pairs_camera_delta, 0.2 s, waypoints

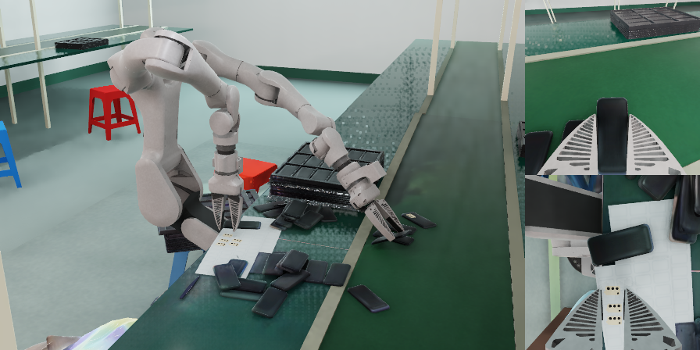R -107 155 1796, 0 94 34, 95 11 -30, 37. L 388 168 1718, 58 80 -18, -61 27 -74, 50. Camera 799, 0 -94 -34

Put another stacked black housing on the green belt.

R: position x=+0 y=+1 z=+3 rotation rx=+0.1 ry=-0.1 rz=-0.1 grip=+1 | L: position x=+0 y=+12 z=+4 rotation rx=+0.0 ry=+0.0 rz=-0.2 grip=-4
